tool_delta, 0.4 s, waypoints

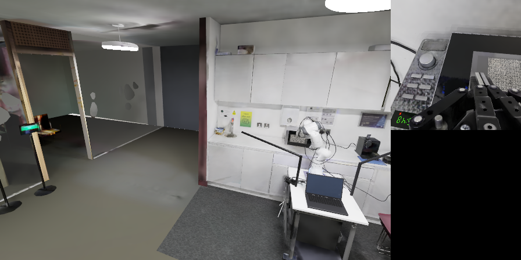R 1643 1000 2706, 42 80 43, -84 17 51, 0. Camera 1160, 0 30 95, 100 0 0

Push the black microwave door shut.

R479496516500500500499
